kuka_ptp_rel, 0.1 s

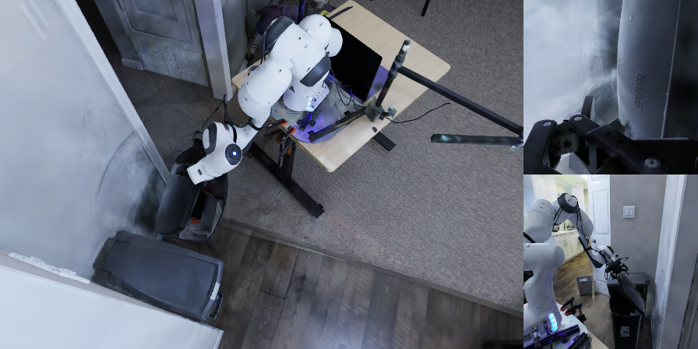R joints 44 42 -41 -121 -47 169 21, -4 -627 58, -48 -37 -79, 60 52 -61, 88. Camera 639 -798 1280, -34 30 -89, 67 74 0

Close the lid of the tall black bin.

PTP_REL {A1 2.57, A2 2.33, A3 -0.96, A4 -0.18, A5 0.15, A6 0.58, A7 2.73}
